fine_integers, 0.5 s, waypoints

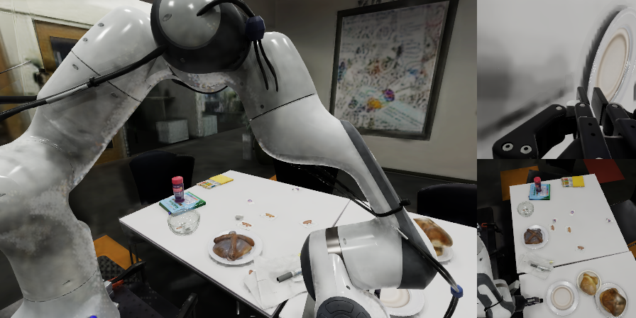R 408 -464 32, 76 -6 -65, 65 -4 76, 13. Camera -99 -463 534, 78 55 -29, 57 -82 -3
40824,-46439,3165,17478,16391,7463,1294

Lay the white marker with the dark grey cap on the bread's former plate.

40878,-42805,7748,16449,20652,6039,1315
